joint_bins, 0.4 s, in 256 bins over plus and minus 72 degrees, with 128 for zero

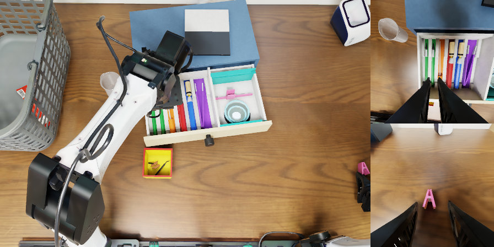R joints -76 102 28 -1 -57 -72, 200 -451 21, 85 7 -53, 10 -99 3, 51. L joints -26 104 89 -63 -8 -34, 357 102 159, 25 4 -97, 15 -99 0, 15. Camera 33 39 898, 33 0 -94, 0 -100 0

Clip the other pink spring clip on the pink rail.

128 128 128 128 128 128 137 128 128 128 128 128 128 37
